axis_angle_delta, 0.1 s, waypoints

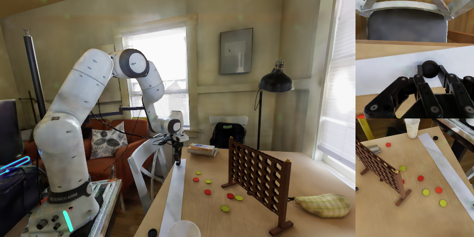R 443 350 25, -1 -1 -100, 37 93 -1, 31. Camera 309 -522 492, 16 97 -19, 98 -17 -5

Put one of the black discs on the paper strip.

position: 0.3 0.2 -0.6; rotation: 0.56 -0.60 -0.58 0.3; gripper: 0.0
